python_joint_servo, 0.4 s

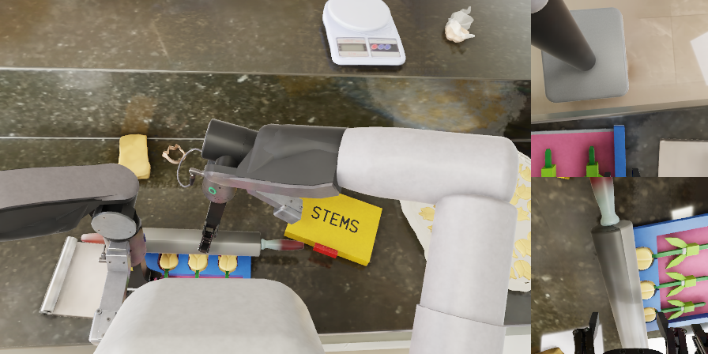R joints 117 14 -118 -90 -85 -62 -24, 383 26 97, -1 16 -99, -97 24 4, 70. L joints -124 41 134 -119 -8 -30 -63, 275 155 48, -14 1 -99, 5 100 0, 26. Camera -7 11 846, 56 -11 -82, -6 -99 9
right.servo_j([2.038, 0.249, -2.054, -1.579, -1.491, -1.085, -0.427])
right.gripper.move(0.070)
left.servo_j([-2.170, 0.723, 2.346, -2.070, -0.134, -0.531, -1.097])
left.gripper.move(0.026)

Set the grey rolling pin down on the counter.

right.servo_j([2.094, 0.184, -2.117, -1.568, -1.570, -0.980, -0.537])
left.servo_j([-2.162, 0.729, 2.336, -2.070, -0.133, -0.529, -1.106])
